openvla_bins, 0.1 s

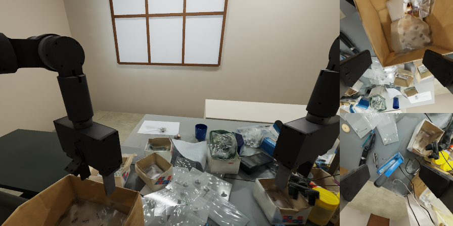R 309 161 407, 0 91 42, 90 -18 39, 86. L -182 171 406, 0 91 41, -87 -21 46, 86. Base. Head 0 24. Camera 625, 0 -91 -41

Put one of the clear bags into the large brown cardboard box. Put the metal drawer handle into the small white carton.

128 128 128 128 128 128 255 128 128 128 128 128 128 255 132 127 129 128 128
